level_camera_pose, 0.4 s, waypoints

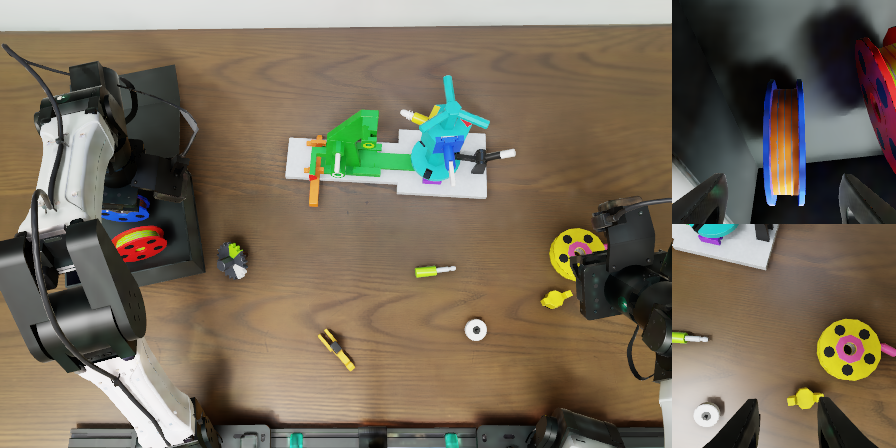R 310 702 193, -11 82 56, 98 1 19, 28. L -344 810 335, -22 98 0, 0 0 -100, 52. Camera 915, -2 94 33, 100 2 0
R577676298489582556598501519028 L414702334478598500500500400052

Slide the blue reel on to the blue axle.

L412708333478598500501500400052
